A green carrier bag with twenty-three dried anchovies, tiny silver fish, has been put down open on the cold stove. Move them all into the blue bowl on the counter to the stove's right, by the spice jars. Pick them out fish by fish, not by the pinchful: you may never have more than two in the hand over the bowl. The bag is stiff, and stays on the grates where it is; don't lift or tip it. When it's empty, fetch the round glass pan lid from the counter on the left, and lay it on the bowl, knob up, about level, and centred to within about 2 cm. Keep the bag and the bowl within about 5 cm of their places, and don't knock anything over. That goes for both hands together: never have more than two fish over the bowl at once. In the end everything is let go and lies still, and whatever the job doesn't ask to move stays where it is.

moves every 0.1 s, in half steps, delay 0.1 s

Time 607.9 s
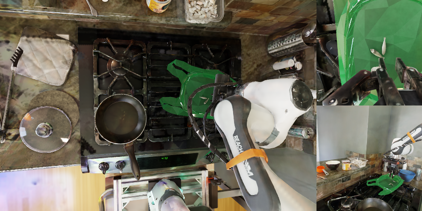C578 R592661256498600501514500599023e558542154

R503496501
R503496501
hold
hold
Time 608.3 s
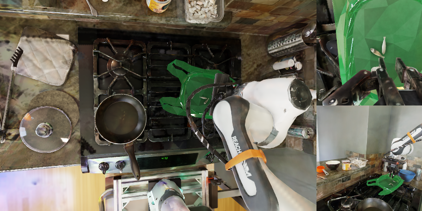C578 R592661256499600500515500599023e558542154

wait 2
R492506503
R482516505
R474538508500502500500
R471556507
R478560507
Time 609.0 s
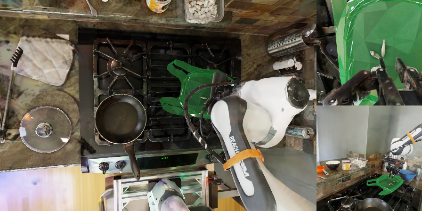C578 R590662256499600500516500599023e558542154

R487564506
R494558506
R498546504
R498540504
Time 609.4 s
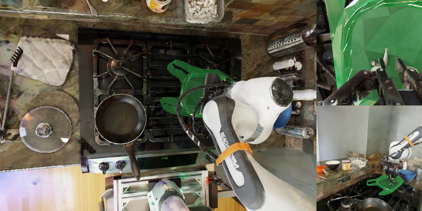C578 R588669256499600499516501599023e558543158

R498536504
R498534504
R498534504
R498528504
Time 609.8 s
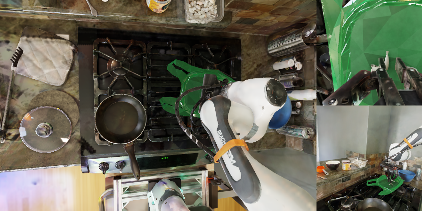C578 R588672257499600499516501599023e559544160

R498522504
R498516504
R498514504
R498516501
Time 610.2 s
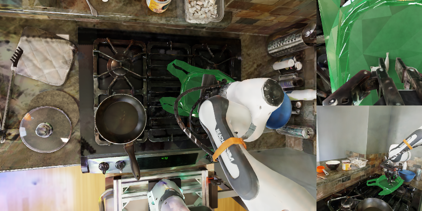C578 R588674257499600500516500599023e559544161

R500518500
R502516499
R503514501
R503510501
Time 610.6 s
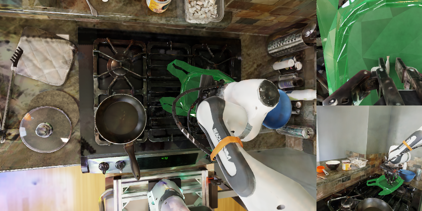C578 R588676257500600500516500599023e560545162

R503508501
R503506501
R503502501
R502502499
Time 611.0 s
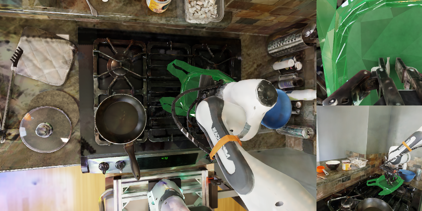C578 R588677257500600500516500599023e560545163

hold
hold
hold
hold
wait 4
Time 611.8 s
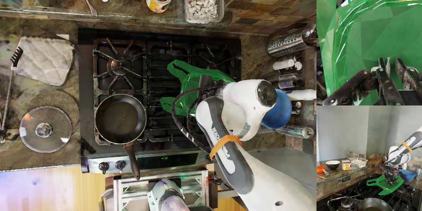C578 R588678257500600500516500599023e560545163

hold
hold
R500500500500500500477
R500500500500500500477
R500500500500500500480
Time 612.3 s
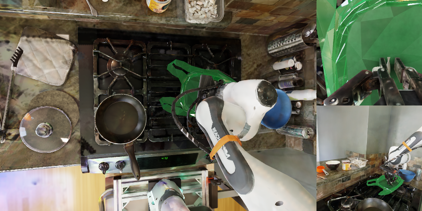C578 R588678257500600500516500599015e560545163

R500500500500500500490
R500500500500500500493
R500500500500500500494
R500500500500500500494
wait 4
R500490500
R500480500
R502456499
R502434499
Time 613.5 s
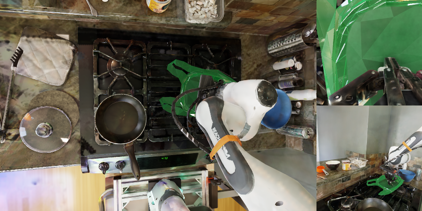C578 R588677257500600501516499599005e560545162

R509404496
R517384493
R535380488
R552386484
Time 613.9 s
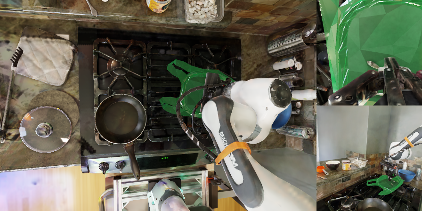C578 R589667258500600502517498599005e559543157

R542420484
R524452486495496503495
R508478490495496503495
R498490494495496503495
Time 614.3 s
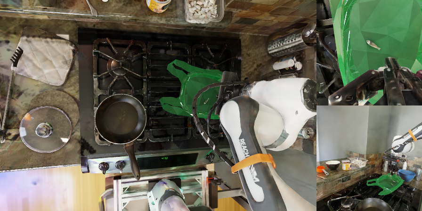C578 R596656257501600502518497598005e558542152

R497490495495496503495
R497490495495496503495
R498490497497496502495
R498492501
